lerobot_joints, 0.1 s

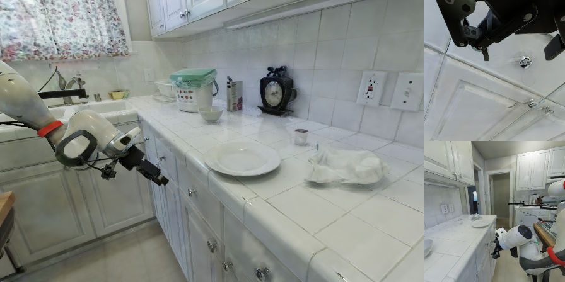R joints -94 -78 139 -122 63 184 -2, 538 143 108, 58 -41 -71, 0 -87 50, 88. Camera 388 -478 495, 45 82 -36, 87 -49 -4
{"j1.pos": -94.1, "j2.pos": -77.8, "j3.pos": 139.3, "j4.pos": -122.0, "j5.pos": 63.2, "j6.pos": 184.3, "j7.pos": -2.4, "grip.pos": 100}

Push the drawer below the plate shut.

{"done": true}
